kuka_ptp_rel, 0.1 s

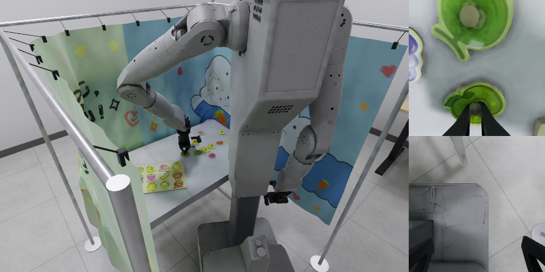R joints 22 0 0 39 0 6 0, 85 -210 -210, 39 0 -92, 0 -100 0, 89. L joints 31 51 -89 -81 2 32 30, 350 301 17, 1 0 -100, -100 -5 -1, 11. Torso joints -52. Base. Head 17 69. Camera -868 325 968, 82 -10 -56, -12 -99 0

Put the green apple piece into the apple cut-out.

L: PTP_REL {A1 0.02, A2 -0.02, A3 -0.04, A4 -0.01, A5 -0.01, A6 0.07, A7 -0.02}
L: GRIP(0.0)
